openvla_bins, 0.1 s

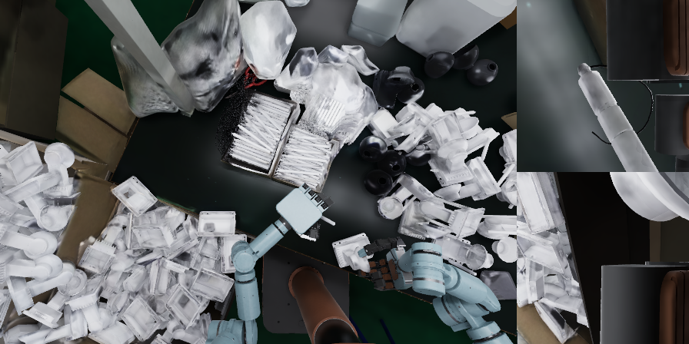R 339 295 918, -97 2 23, -14 -81 -56, 77, tips -71 -62 115, -98 -158 118, -68 -159 116, -14 -81 61, 5 -92 53. L 188 128 882, 21 28 94, 46 -87 16, 5, tips -70 88 93, -69 108 104, -42 103 94, -12 82 61, 8 92 53. Camera 1082, 0 -7 -100

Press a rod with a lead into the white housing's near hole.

128 128 128 128 128 128 133 128 128 128 128 128 128 128 128 128 128 128 128 128 128 128 144 140 131 115 144 128 8 128 128 128 128 128 128 128 128 128 128 128 128 128 128 128
